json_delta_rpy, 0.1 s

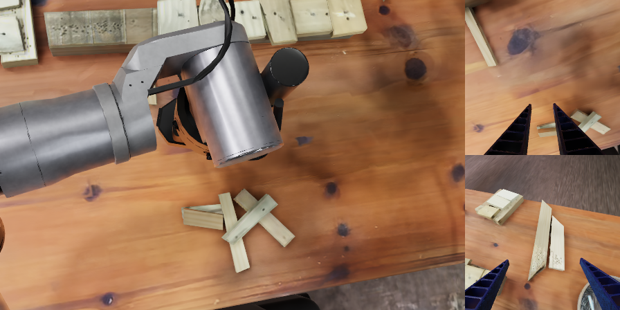R 533 -321 189, 76 21 -61, 27 -96 1, 103. L 310 50 58, 5 -6 -100, -30 -95 4, 33. Camera 186 162 844, 12 -18 -98, -15 -97 16

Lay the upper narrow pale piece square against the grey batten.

{"left": {"position": {"x": -6.7, "y": -2.8, "z": -0.2}, "rotation": {"roll": 0.0, "pitch": -0.1, "yaw": -1.0}, "grip": 0.33}}
